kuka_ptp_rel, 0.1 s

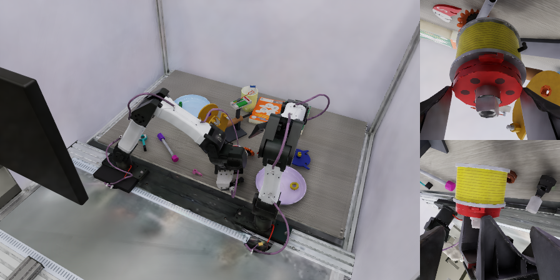R joints 2 86 65 -63 -33 36, 237 -181 152, 6 55 -83, -51 -70 -50, 79. L joints -83 120 92 -49 -39 82, 188 -107 113, 64 -9 -76, -22 93 -30, 60. Camera -623 -412 1006, 65 33 -69, 45 -89 0

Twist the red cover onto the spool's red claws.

R: PTP_REL {A1 -0.02, A2 0.02, A3 0.08, A4 -0.06, A5 -0.01, A6 -0.03}
R: GRIP(77.6)
L: PTP_REL {A1 -0.14, A2 0.34, A3 0.32, A4 0.16, A5 -0.29, A6 0.29}
L: GRIP(17.8)
